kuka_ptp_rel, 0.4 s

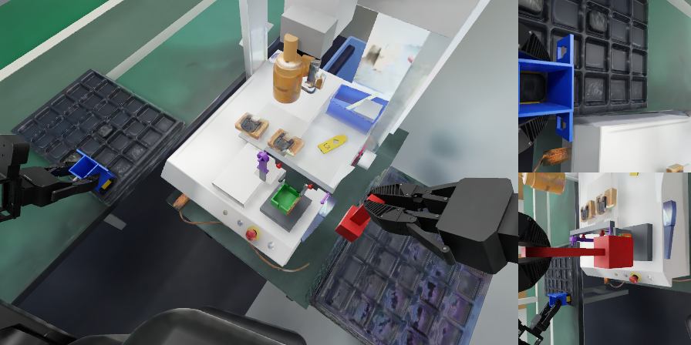R joints 61 -106 -110 -128 65 -73 -11, 324 -135 355, 27 63 -73, -92 39 -1, 10. L joints 18 136 -63 -122 101 -47 -12, 334 495 89, 68 -20 -70, -29 -96 -1, 50. Camera 160 -9 711, 42 12 -90, 26 -96 0

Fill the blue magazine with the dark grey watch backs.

R: GRIP(0.0)
L: PTP_REL {A1 1.29, A2 -1.74, A3 0.59, A4 0.92, A5 -1.15, A6 -0.42, A7 1.39}
L: GRIP(37.7)
